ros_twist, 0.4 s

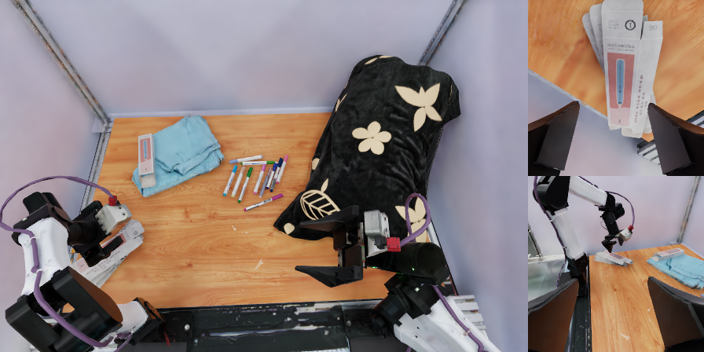R 127 -67 336, 14 96 24, 99 -14 -1, 81. L 215 465 96, 29 -15 -95, -79 -59 -15, 87. Camera -34 21 902, 49 -2 -87, -2 -100 1

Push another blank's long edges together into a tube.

right_twist: {linear: {x: 0.000, y: 0.000, z: 0.000}, angular: {x: 0.00, y: 0.00, z: 0.00}}
right_gripper: {position: 0.082}
left_twist: {linear: {x: -0.001, y: -0.001, z: 0.000}, angular: {x: -0.01, y: 0.00, z: 0.01}}
left_gripper: {position: 0.088}
